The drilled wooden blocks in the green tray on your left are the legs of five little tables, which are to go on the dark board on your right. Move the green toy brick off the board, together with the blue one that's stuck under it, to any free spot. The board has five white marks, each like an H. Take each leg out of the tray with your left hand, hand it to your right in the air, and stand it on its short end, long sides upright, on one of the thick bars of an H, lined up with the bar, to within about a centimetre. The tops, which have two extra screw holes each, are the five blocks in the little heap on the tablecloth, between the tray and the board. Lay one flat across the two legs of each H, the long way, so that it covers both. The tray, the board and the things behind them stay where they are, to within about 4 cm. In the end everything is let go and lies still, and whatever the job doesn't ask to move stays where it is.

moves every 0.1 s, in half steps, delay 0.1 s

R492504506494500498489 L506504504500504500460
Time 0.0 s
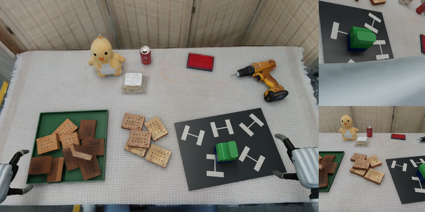C566 R583681283441570541505453588103e607609206 L382685272538583541493458590103e367609198

R485508511488500493489 L510506508498506500460
R471512521481500489495 L521512517498512500462
R461516526473502485500 L527516523496518500482
R450516530471500481500 L531518528496520500492
R451518528471500479500 L531520528496520502500
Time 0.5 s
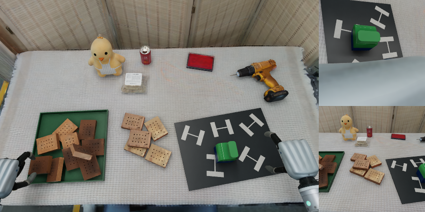C566 R577685287450582529501467594093e606603212 L386687276542583536501460591041e367610202

R451518524475500479500 L533520528496520502500
R449518519477498477500 L533520528496522500500
R449520515479498473500 L531520528496522500500
R447520513483498473500 L531520528496520502500
R447520509487500473500 L533520528498520502500
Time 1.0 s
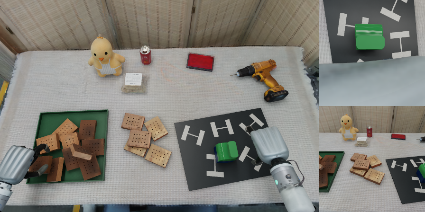C566 R566690292474596511493487599093e599599228 L393692283547584526517463591041e369612210

R450520505490500469500 L533520526498520502500
R452520502492502470500 L531520526496520502500
R456518500493502472500 L527516523496518500500
R470512498495500482500 L519512517498512502500
R476508499499500486500 L517512513498510502500
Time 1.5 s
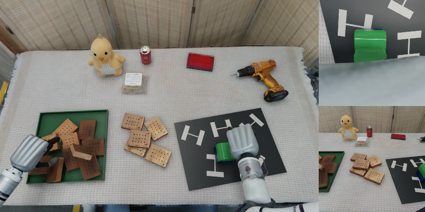C566 R556694293501600503491497600093e585609246 L400696290550585516532465588041e372616218

R486508499499502484500 L515512511498510500500
R480510499499502486500 L513510511498510500500
R484506499501502488500 L514508509498508500500
R486506497501500490500 L512506509500508500500
R488506499499500490500 L512506507500506500500
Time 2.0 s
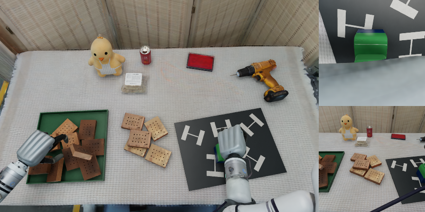C566 R552696293513599502492499600093e576616252 L403698293551586511538466586041e374618222

R488506499499500488500 L512506507500506502500
R488504499501500490500 L512506507498506500500
R492502498 L506506502
L504504500
hold
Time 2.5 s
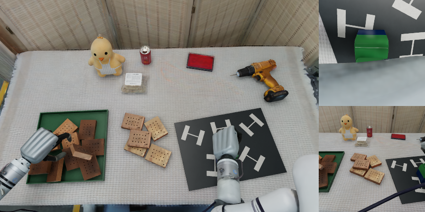C566 R550697292521598502492500600093e570620255 L405699294551586509541467585041e376620224

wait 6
R500508500 L502504498
R500516500 L506508498
R500530500 L510518497
R500538498 L512522497
R500530498 L508516498
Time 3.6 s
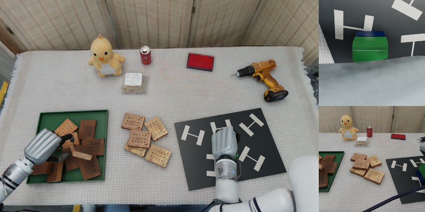C566 R550701293521598502492500600093e569622254 L407701293551586508542467584041e376622224

R500524498 L506512500
R500522500 L504512500
R500522498498502500500 L506512498
R500518498 L502510498
R500516498 L502508500
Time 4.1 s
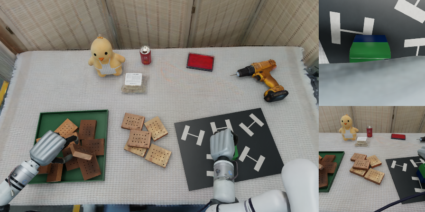C566 R550706293521598501493500600093e568626253 L409704293551586508542467584041e377625224

R500516498 L502508500
R502516498 L502508500
R502514498 L502508500
R500510498 L498506500
R500504498
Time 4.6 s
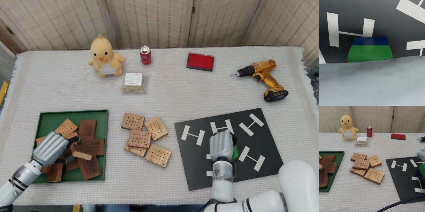C566 R550709293521598501493500600093e567628253 L410706293551586508542467584041e378626224

hold
hold
hold
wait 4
R500500500500500500460 L500500500500500500460
R500500500500500500460 L500500500500500500460
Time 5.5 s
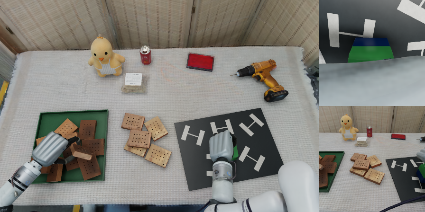C566 R550710292521598501493500600081e567628253 L410706293551586508542467585029e378627224

R500500500500500500460 L500500500500500500486
R500500500500500500460 L500500500500500500486
R500500500500500500460 L500500500500500500486
R500500500500500500460
R500490500 L494490502
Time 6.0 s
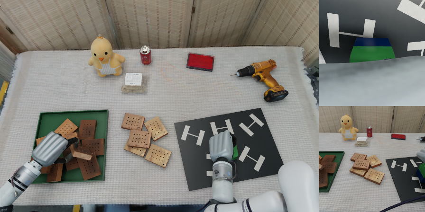C566 R550710292521598501493500600062e567628253 L410706293551586508542467585018e378626224

R500478500 L488480503
R495468512502498500490 L484466507
R489464521502496500490 L488458509498500500490
R480476533502492500490 L515466513492498500490
R474490541500488500490 L539476516488496497490
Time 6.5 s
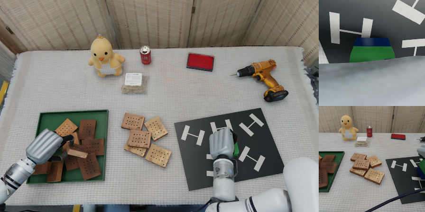C566 R549704294521598502490500600062e568624254 L408700294551586507541469586018e376620225

R474498545500488500490 L559484517484496495490
R474498547502488500490 L561486521484496497490
R474498545502488500490 L565486519484496497490
R472498547500488500490 L565486519484496497490
R472498547500488500490 L563488519482496497490
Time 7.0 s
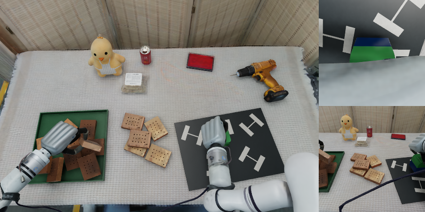C566 R542704305520598504480501598062e566619256 L422697298553585497537480591018e378609231

R472496547502488500490 L565488519484496495490
R472498545502488500490 L565486519484496495490
R472496547502486500490 L567488517482494497490
R472496547500486500490 L567486519484494497490
R471496549500488500490 L567486517484496495490
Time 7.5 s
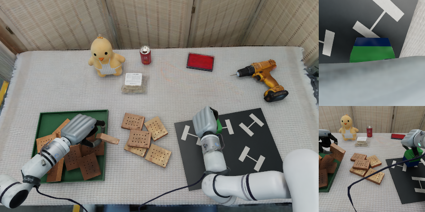C566 R536705315520598506469501595062e564616258 L439695303556582487532493594018e383603238

R472498547500488500490 L565488519484496495490
R472498545502488500490 L567488517482496497490
R472498545502488500490 L569488516482496497490
R470498545500488500490 L569488516484496495490
R468500544500486500490 L569490518484496495490
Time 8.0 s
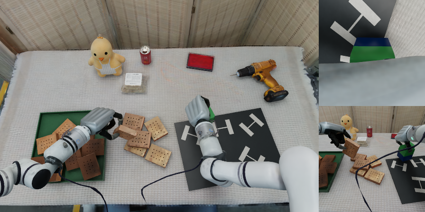C566 R530705327519598508460501591062e562614259 L455692307559577478528506596018e392598246

R468498544500486500490 L565492517482496497490
R470500543500486500490 L567490517484496497490
R468500542500488502490 L565490515484496497490
R479500525500492502490 L540494508490498499490
R479498523500492500490 L534494508492498500490
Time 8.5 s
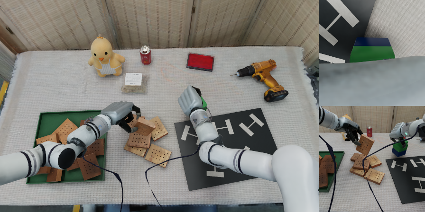C566 R523705337518598510450501587062e558615260 L471690312563572470525518595018e406593254

R479500527500492500490 L536498510490496497490
R479498529502492500490 L544494510490498497490
R483510519500494500490 L530496508492498500490
R485516513 L520496505
R487516511500496502490 L514498503496500500490
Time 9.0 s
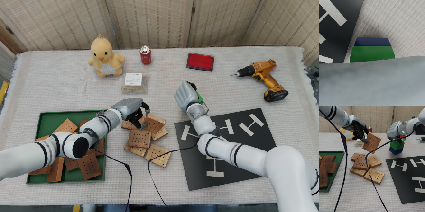C566 R520706342518598510446501584062e556617260 L479689314565569467522525594018e414591256

R488512509 L512498503
R496508506 L508498502
R496508502 L506498500
R496510502
R496514500
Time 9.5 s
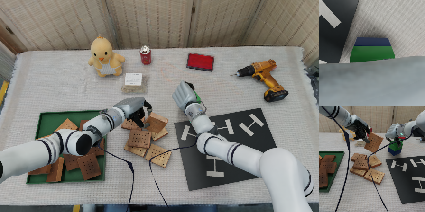C566 R519709344517598511444501583062e555620259 L480689314565568466522526594018e416591257

R496514500
R498508500
hold
hold
hold
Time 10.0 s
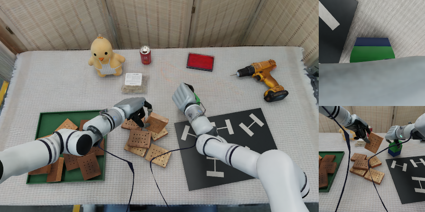C566 R519711344517598511444501583062e554622259 L480689314565568466522526594018e417591257

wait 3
R498500502500500500531
R500500502500500500531
R498488500500500500524
R498478498500500500506
R498458498504498500500
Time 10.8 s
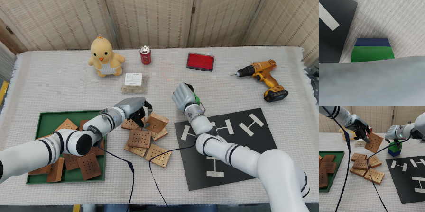C566 R518710344517598511444501583082e555621259 L481689314565568466522526594018e417591257

R498446496506496500500
R489448487514488505500
R483454479520482509500
R480464469521478511500
R476462469523476511500
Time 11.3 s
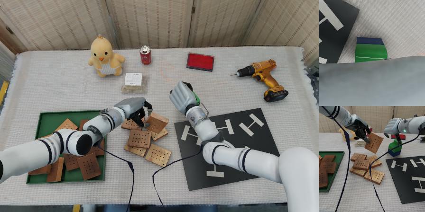C566 R514699340510597522436489576082e563616258 L481689314565568466522526594018e417591257

R474462467522474509500
R472460467518474509500
R472458467512474509500
R472458465510472508500
R472460465504470508500
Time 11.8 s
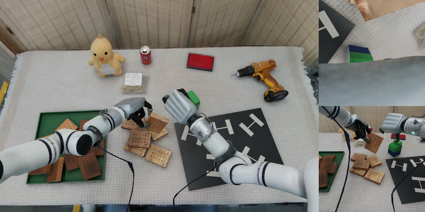C566 R506689331493593536423472558083e574618253 L481689314565568466522526594018e417591257

R474464463500472506500
R476462465496472506500
R472464463492472506500
R474464467490472505500
R474464467484472507500
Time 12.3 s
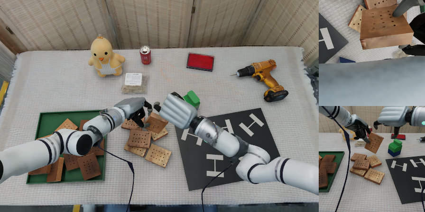C566 R497679321475593526415466539083e578609252 L481689314565568466522526594018e417591257

R477474475486476503500
R477480479488480503500
R487494485492488502500
R494510498500494498500
R494522498
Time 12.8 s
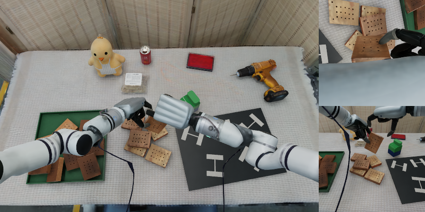C566 R491674315467594510411465529083e575601254 L481689314565568466522526594018e417591257

R490526494498498500500
R492522496
R496518498
R496516498
R498516500
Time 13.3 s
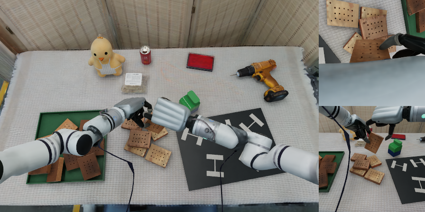C566 R489678314466594510411465528083e573605255 L481689314565568466522526594018e417591257

R498516502
R498516502
R500512500
R502506500
R502504500
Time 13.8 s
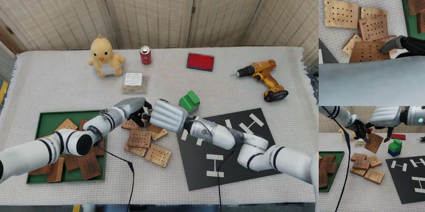C566 R488681314466594509411465528083e572607256 L481689314565568466522526594018e417591257

R502504500
R502504500
R502504500
R502502500
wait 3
R502500500498498500460
R502500500498498500460
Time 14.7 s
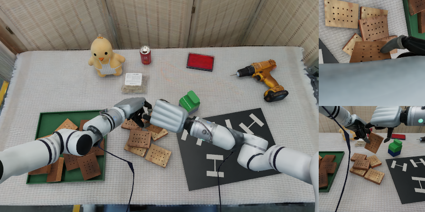C566 R488681314466594509411465529075e572607256 L481689314565568466522526594018e417591257

R500498502502500500460
R500498502502500500460
R500498500500500500460
R500500500498500500460
R500498502
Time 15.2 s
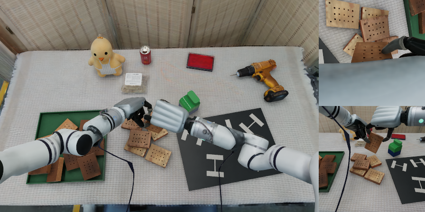C566 R488681314467594509410466528065e572607256 L481688314565568466522526594018e417591257

R498498502
hold
hold
L498500500500500500540
L498500500500500500540
R504500500 L484494503500500500540
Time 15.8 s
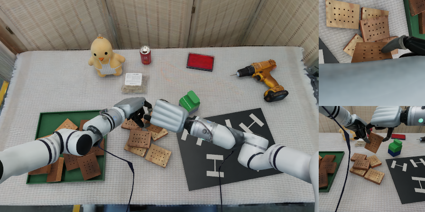C566 R488681314467594508410466529065e572607256 L480689314565568466522526594033e416591256

R508502500 L467488510500500500540
R528506503500504498490 L453488512504502502531
R546510504500508494490 L449490509508504504515
R562514505500510492490 L452500496513510511500
R568516505500512492490 L459510486517516515500
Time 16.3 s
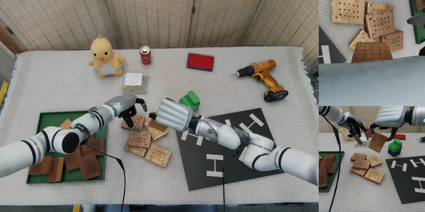C566 R494682316469595511411468531065e574606254 L472687315561571466525523594081e408591254

R574518508499512490490 L463514480519518517500
R572516508498512492490 L461514480521516517500
R572514508500512492490 L463514480521518515500
R572516506498512492490 L461514480521518515500
R572516506499512490490 L461514482521516517500
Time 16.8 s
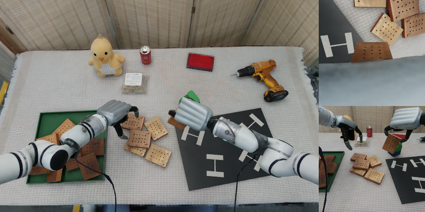C566 R512685318478596514412474540065e581603250 L462691310544585471538511592081e403591252

R574516508501512490490 L463514482521516517500
R572518506498512492490 L463514480521518515500
R572516508498512492490 L461516480521518515500
R572514508500512492490 L461516480521518517500
R574514508501512490490 L463514478519516517500
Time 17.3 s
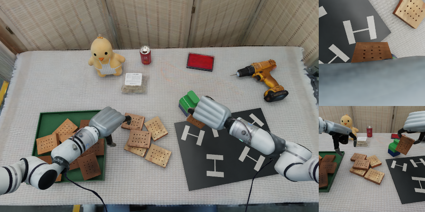C566 R529688321487598516415480549065e585602247 L453695304526595483553501585081e398593249

R574516508501512490490 L463516478519516515500
R574516510501512490490 L463516478521518515500
R574516508500512492490 L463516476521518517500
R574516508500512492490 L465516476519518515500
R572516506498512492490 L465516478519518515500
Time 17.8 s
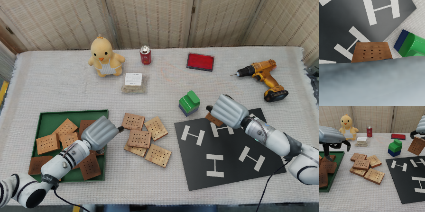C566 R547691324496598518419486557065e588602244 L444698299509600498566495575081e393597247

R572516506498512492490 L463518478519518517500
R574514508501512490490 L465518476519518515500
R574516508501512490490 L463518476521518515500
R572518506499512490490 L463518476521518517500
R570518506498512492490 L463518476519516517500
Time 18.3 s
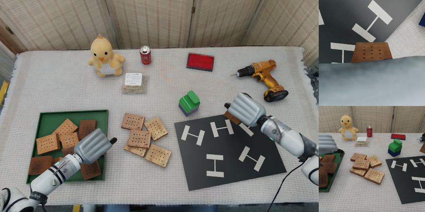C566 R565694326506598519425492566065e590603242 L435703293494598517579494561081e388603243

R570520506498512492490 L463516478519516515500
R570520506500512492490 L463518476519518515500
R564518503500512492490 L467516478519518515500
R556516501498510494490 L471514481517514513500
R544514502498506494490 L479510485513510511500
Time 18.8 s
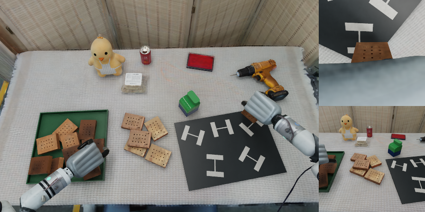C566 R582697329514597518432496573065e591606241 L426707288484592536588497547081e384609239

R534516500498504494490 L481510487510510508500
R524520497498504496490 L483508489510510506500
R522520497 L483508489508508506500
R518516497498504498490 L489506489506506504500
R514512497 L490504494506504504500
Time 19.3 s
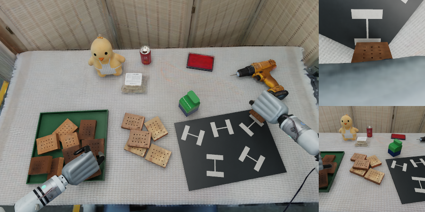C566 R590699330519597517435499576065e591609241 L421709285481587545592500539081e383613237

R508510496 L494504496
R504512496 L494504496504502502500
R502518496 L492504496506504504500
R502520494 L490506494504504504500
R504518494500500498490 L492504494504504502500
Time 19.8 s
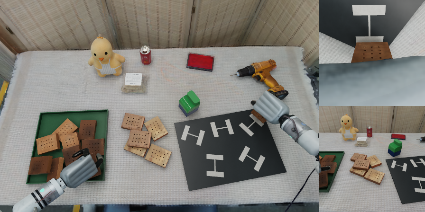C566 R592701330519597517436499577065e591612241 L420710284480585549593501536081e382615235

R502512494 L496502496
R498508496
hold
R498504498
R498504498
R498504498
hold
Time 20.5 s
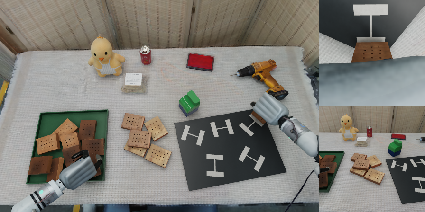C566 R592703330520596517436500577065e590613241 L419710283480584551594502535082e382616235

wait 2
R500506498 L498508502
R500510498 L498516504
R500514498500502502490 L498522504
R500512498 L500524506
R500510498 L500520506
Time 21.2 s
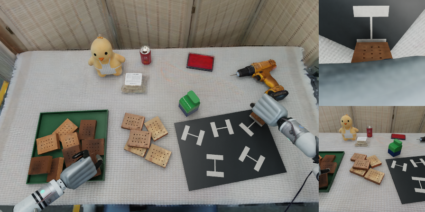C566 R592705329520597517436500577065e590615241 L418713284480584551594502535082e382619234

R498506500 L500516504
R498506500 L500514504
R500506500 L500512504
R500506502 L500512504
R500508500 L500512502
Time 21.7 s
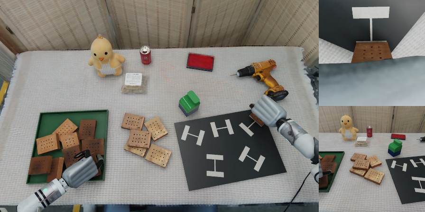C566 R592707330519597517437499577065e590617240 L418717285480584551594502535082e383623234

R498506498 L500508502
hold
hold
hold
hold
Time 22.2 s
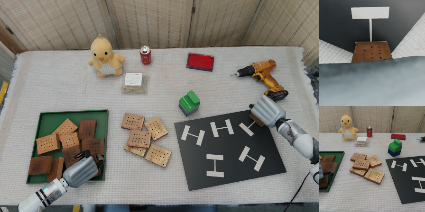C566 R592708330519597517437499577065e589618241 L418719285480584551594502535082e384625234

R500500500498498500536 L502500500500500498460
R500500500498500500536 L502500500500500498460
R500500500500500498528 L500500500500500500460
R500500500500500500506 L498500500500500500460
L500500500500500500460
